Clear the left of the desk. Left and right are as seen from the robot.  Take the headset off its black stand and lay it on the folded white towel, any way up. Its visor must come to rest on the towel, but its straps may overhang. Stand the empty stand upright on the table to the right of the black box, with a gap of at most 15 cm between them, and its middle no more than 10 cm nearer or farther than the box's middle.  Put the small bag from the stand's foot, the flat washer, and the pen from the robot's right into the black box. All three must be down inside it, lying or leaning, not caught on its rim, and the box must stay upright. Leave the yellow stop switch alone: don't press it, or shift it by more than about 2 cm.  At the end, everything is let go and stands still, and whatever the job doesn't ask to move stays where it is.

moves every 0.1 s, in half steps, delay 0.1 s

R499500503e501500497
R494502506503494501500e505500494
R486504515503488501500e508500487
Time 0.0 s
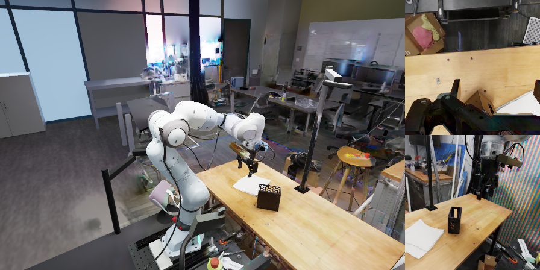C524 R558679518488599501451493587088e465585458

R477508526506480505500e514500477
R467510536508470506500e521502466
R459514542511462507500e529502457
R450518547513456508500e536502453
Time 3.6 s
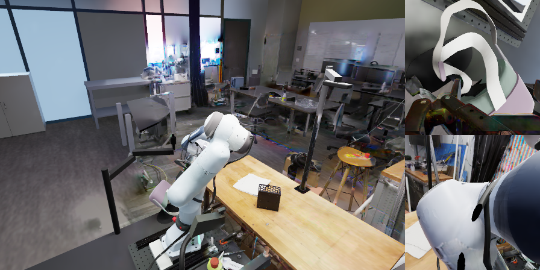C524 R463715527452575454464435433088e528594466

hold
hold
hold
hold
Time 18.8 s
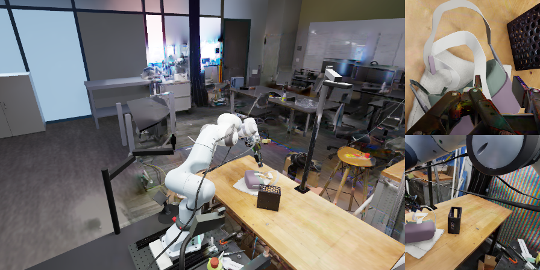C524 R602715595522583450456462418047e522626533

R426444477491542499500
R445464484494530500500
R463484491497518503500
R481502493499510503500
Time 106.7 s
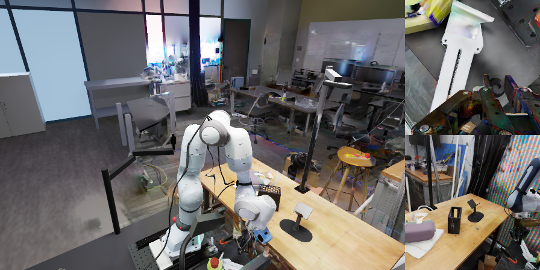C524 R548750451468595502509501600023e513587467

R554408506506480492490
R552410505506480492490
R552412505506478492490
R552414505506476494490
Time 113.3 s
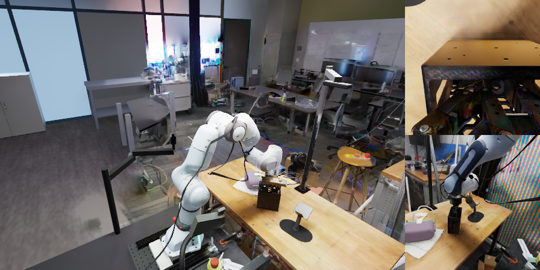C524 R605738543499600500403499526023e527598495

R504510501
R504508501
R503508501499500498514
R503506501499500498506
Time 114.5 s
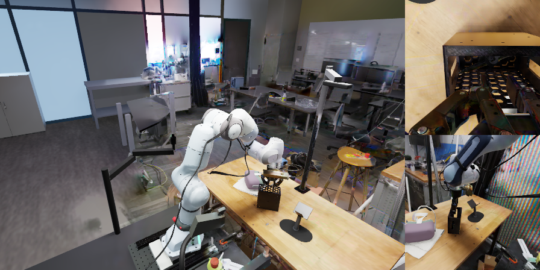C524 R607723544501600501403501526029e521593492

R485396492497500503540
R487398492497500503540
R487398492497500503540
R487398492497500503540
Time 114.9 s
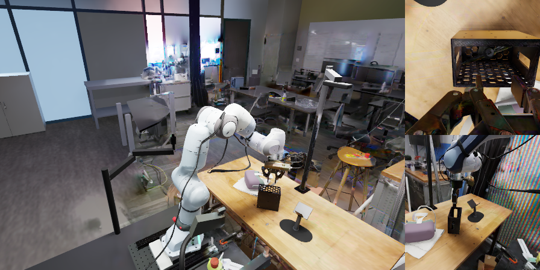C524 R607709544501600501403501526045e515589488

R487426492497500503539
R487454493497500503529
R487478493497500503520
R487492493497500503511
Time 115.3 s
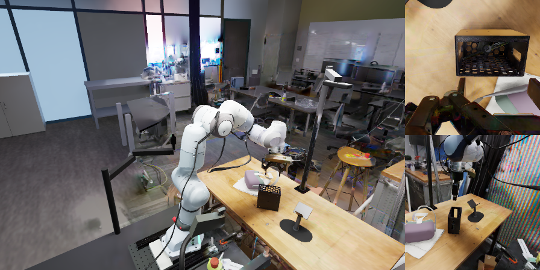C524 R607699543501600501403501526081e511587485

R490494495
R490494495
R492492494
R494492495
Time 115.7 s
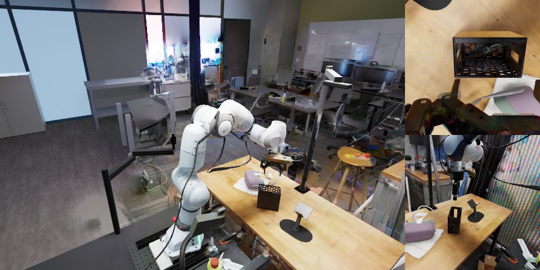C524 R606699543500600501403500526088e511587485

R497492497
R499494498
R501496497
hold
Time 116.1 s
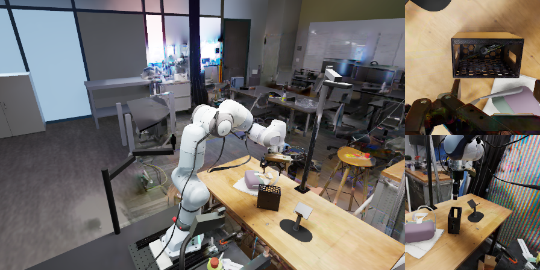C524 R605698543499600500403499526088e510587485

hold
hold
hold
hold
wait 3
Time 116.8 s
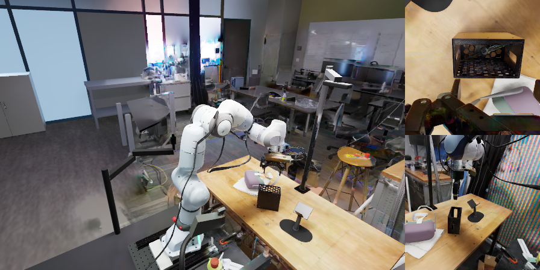C524 R606698542500600500403500525088e510587485

hold
hold
hold
hold
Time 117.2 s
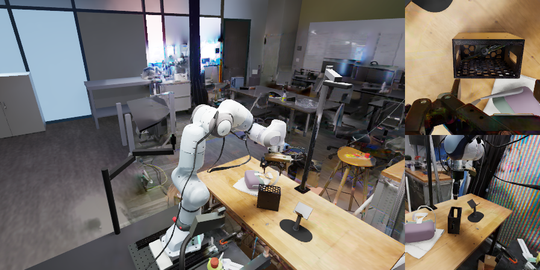C524 R606698542500600500403500526088e510587485

hold
hold
hold
hold
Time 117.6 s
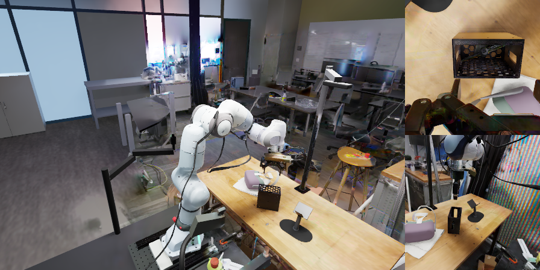C524 R606698543500600500403500526088e510587485

hold
hold
hold
hold
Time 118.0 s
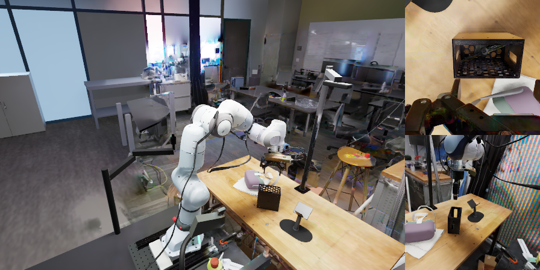C524 R606698542500600500403500526088e510587485

done
